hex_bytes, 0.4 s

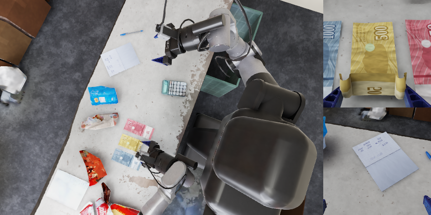R -30 688 332, -81 58 7, 9 0 100, 103. L -111 880 -121, -73 61 30, 37 0 93, 64. Camera 921, 0 99 11, 100 0 0

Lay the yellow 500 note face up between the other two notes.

8008008008008008000007897FD80F8027A27FE9D2
